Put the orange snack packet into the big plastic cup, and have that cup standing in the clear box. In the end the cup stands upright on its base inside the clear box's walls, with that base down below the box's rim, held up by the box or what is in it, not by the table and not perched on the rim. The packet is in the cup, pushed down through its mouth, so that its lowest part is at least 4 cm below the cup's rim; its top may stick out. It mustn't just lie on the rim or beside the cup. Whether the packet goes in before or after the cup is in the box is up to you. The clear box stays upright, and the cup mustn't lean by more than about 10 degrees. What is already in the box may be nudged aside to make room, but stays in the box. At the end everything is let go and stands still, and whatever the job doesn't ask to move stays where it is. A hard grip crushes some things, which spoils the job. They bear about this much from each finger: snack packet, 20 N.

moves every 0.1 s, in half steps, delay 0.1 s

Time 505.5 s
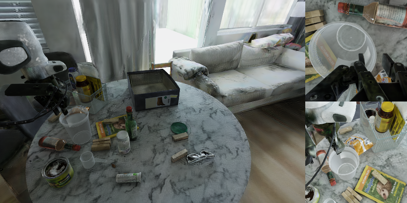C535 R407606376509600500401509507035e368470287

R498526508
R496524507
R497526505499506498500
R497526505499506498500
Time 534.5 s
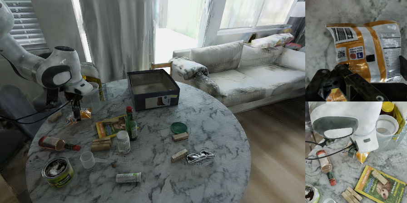C535 R408629401485599503460491591074e393484317

R509516515501506494500
R509516515501506494500
R505514514
R501510511
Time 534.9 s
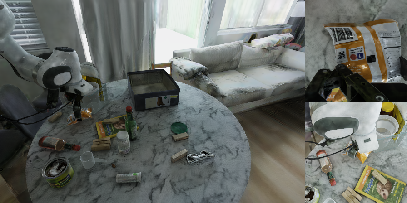C535 R409631402487599504461491592074e393485318

R502504507
hold
hold
hold
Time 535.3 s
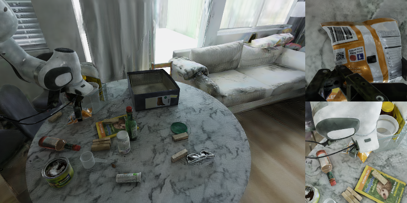C535 R409631403488599504462491592074e394485319

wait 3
R501498494
R503498488
R507496481
R511496474
R511496474
R510496469
R508494467
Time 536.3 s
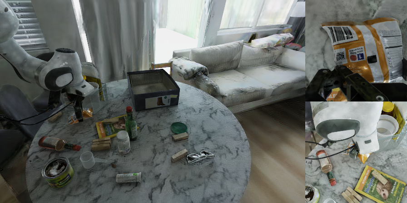C535 R411632402488599504463491592074e394485319

R506494467
R507492465
R507490465
R504490468502494500510
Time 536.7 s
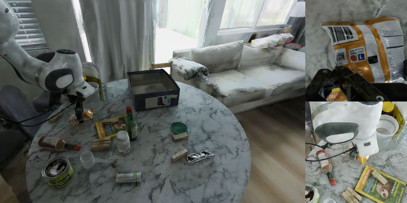C535 R412632400488599504463492593074e394485319

R501488471502494500510
R498488475502496500508
R497486479
R497486481
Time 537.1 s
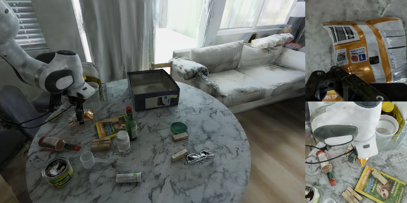C535 R412633399488599504463492593085e394485318

R497484481
R498486483
R497488489
R495492495
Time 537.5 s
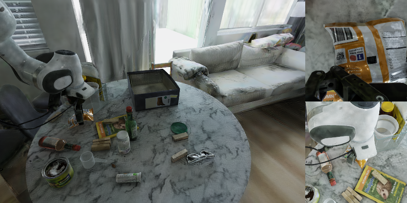C535 R413631397488599505462491592085e393484316

R494498500
R498502501491500504500
R501504502482500506500
R506506501471500507500
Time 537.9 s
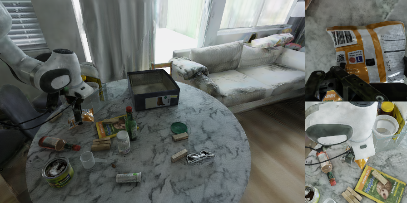C535 R411630395487599503461492592085e393483316

R511506507465500508500
R514508512468502504500
R515516516472504503500
R513520514479504501500
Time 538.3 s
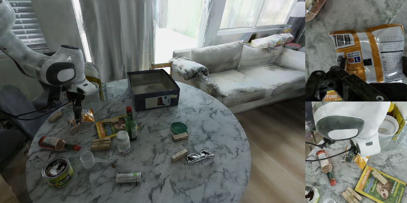C535 R411628395483598492460501592085e393484317

R514522512484504498500
R514520510488504497500
R513518507488504497500
R513516505488504497500
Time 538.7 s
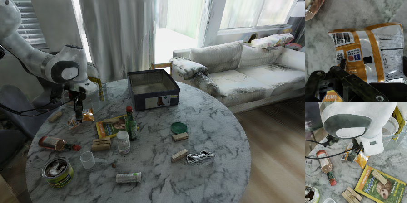C535 R411629395483598488460504592085e395486319

R510514509492502498500
R508510510
R506506508
R503500503
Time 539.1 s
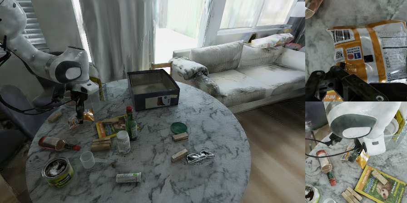C535 R413632396483597485461508592085e396487321

hold
R500494498
R499494498
R499496498
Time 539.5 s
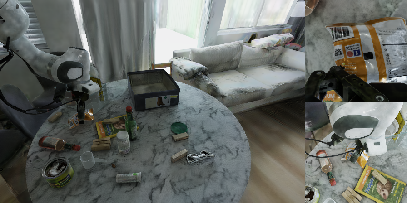C535 R413632397483597485461508592085e396488321

R499496498
R499496498
R499496498
R499496498
R499496498
R498494500507496504500
R500494502514490510500
R500496502518488511500
R500498502520490511500
R500500500516494508500
R498502501513496505500
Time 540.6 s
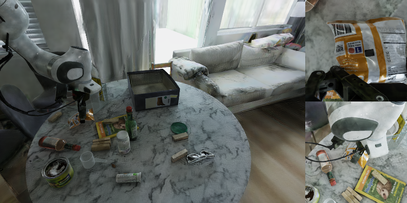C535 R414631397480597489457502590085e397488320

R495500503509498504490
R495500503509498504490
R495500503508498502492
R498502500506500501500
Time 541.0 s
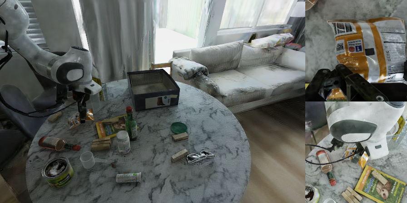C535 R413631397479597491456499590075e397487320

hold
hold
hold
hold
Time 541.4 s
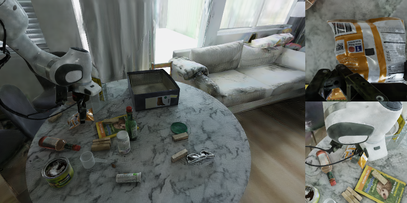C535 R413631397479597493456497590074e397487319

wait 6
R497478495
R494458490
R493436488508492500500
R491422485514482501500
R495420486522472501500
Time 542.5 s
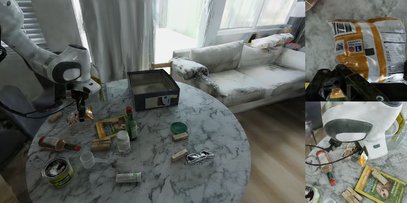C535 R412625398478598496454493588074e394484316

R497426487527466501500
R500434494532462498500
R500442500534462496500
R500446506536460497500
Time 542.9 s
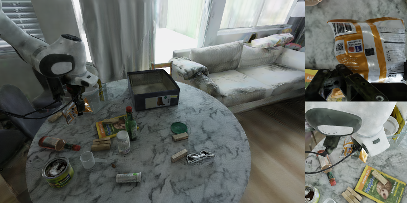C535 R412615398477597507439480577074e389478308

R500446510536460497500
R502446515536460497500
R503446519536460497500
R504444526539462493500
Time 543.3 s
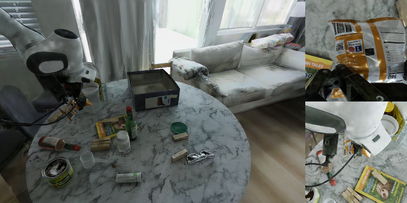C535 R411608400474594520426467558074e384475304

R502444532540464489500
R501444537541468485500
R500444541541468484500
R499446545541470484500
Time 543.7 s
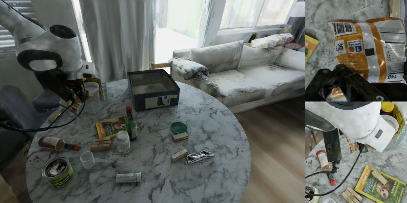C535 R412601405473590535416460537074e380474301

R500446548541470484500
R502450550541470484500
R503452554542470482500
R503454561544470482500
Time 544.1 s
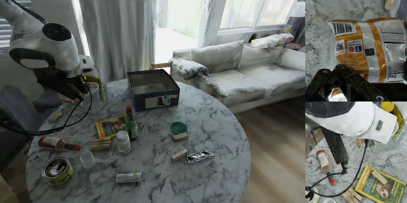C535 R411595411473583549409461516074e377473300

R502452566543468484500
R502452573545468485500
R503452577545468486500
R500456582545468486500
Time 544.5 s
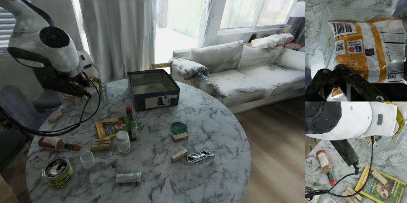C535 R411590417473574561405470495074e378473300

R501460587546468489500
R502466589547470487500
R505470588545474486500
R506476574535480490500
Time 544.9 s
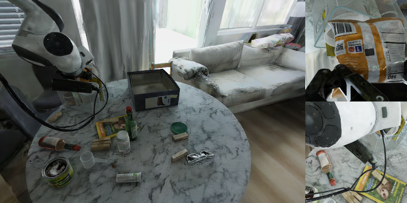C535 R411586425471563572404482477074e381474302

R506478567533484492500
R505480563531486493500
R504480559528488495500
R505480555524488496500
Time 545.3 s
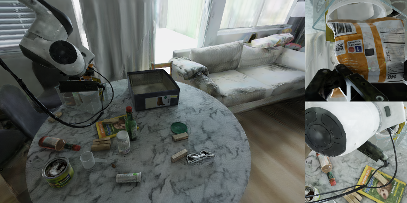C535 R411584431470556577405491470074e384475304

R504482549521490499500
R504482549521490499500
R504482549521492499500
R506484549521492497500
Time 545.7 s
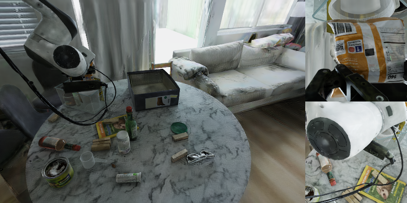C535 R411584434469552580406497466074e387477305

R506484543517492498500
R505486536514494501500
R504486532512496503500
R503486530509496504500
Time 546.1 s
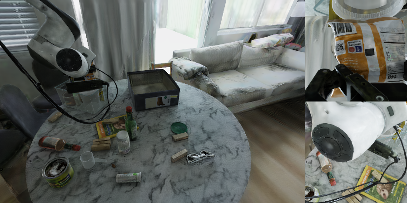C535 R412583436469549581407500464074e388477306

R503486528507496504500
R503486528507496504500
R505490522505496503500
R502496515
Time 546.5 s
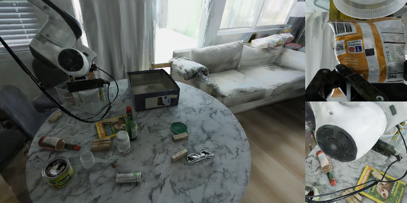C535 R412582438468546582407500463074e390478307

R500502506
hold
R497502497
R497500497
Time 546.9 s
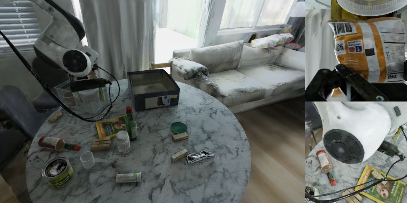C535 R412582440466545583407500462074e391479308

R499498496
R499498496
R501498496
R501498496
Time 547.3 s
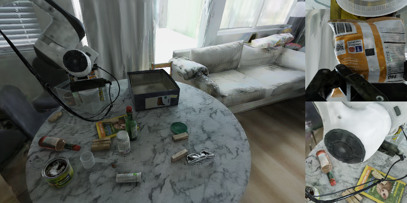C535 R412582439466546582408500462074e392479308

R501498496
R499498498
R499498498
R499514498
R499532498
R499554498
R501570496
R502570499
R506566500
R510556500
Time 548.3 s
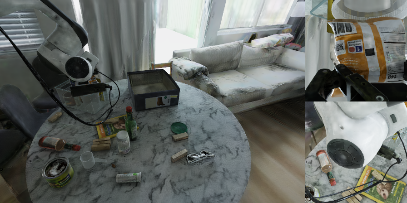C535 R411590438465546581408499461074e395481310

R512548501
R514540503
R513530505
R511526507
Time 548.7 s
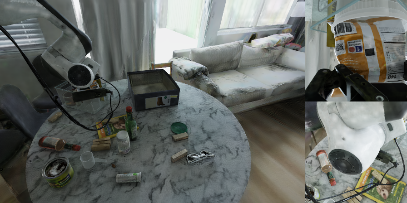C535 R412595437465546581408499461074e398483311

R511526507
R511528507
R511532505
R511530507
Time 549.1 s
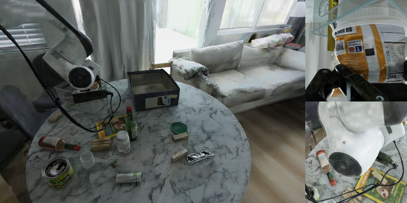C535 R412596437465546581408499461074e399484312

R508524508
R508520508
R508514510
R508514508
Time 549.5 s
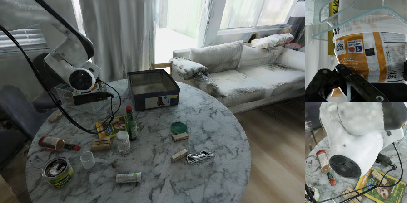C535 R412598437465546581408499461074e400484312

R508512508
R506514508
R504512507
R500508506
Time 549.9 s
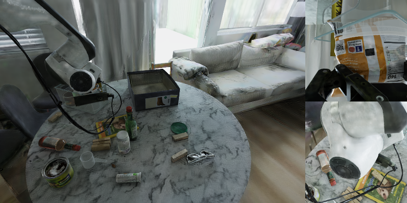C535 R413599437466545582408500462074e401485313

R499504504
hold
hold
hold
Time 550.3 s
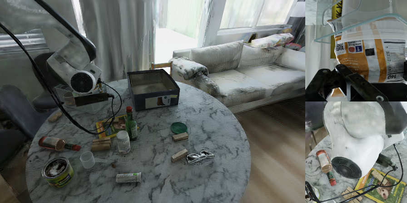C535 R413600438466545582408500462074e401486314

hold
hold
hold
hold
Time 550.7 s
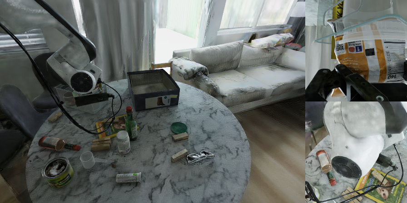C535 R413600438466546582407500462074e401486314

R499498498
R499498498
R499498498500502500511
R499498498500502500511
R499498498500500500509
R499498496
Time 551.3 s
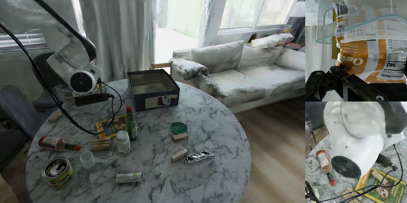C535 R414600438467546583407499463085e401486314

R499498496
R499498496
R499498496
R497498495
R497500495
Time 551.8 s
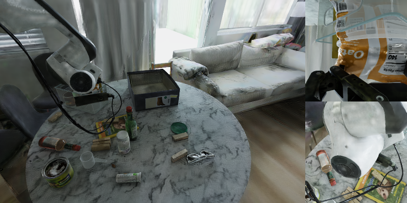C535 R414599438467546583407500463085e401485314

R497500495
R502488484
R506472475
R516446454
R524420436
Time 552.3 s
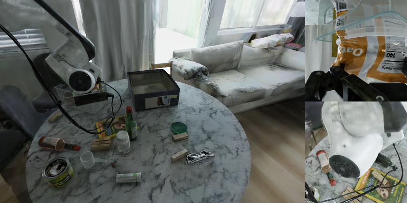C535 R414598436468547582407502463085e398483311

R525404426
R524398419500500506500
R514412427500500506500
R505430439500500508500
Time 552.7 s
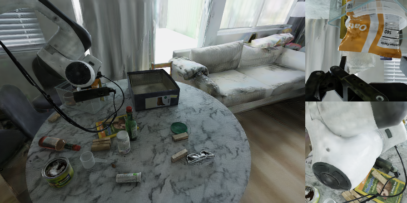C535 R420585427469546583407503463085e390477304

R496458460498498508500
R492478475498498508500
R491490487500498510500
R491494494500498510500
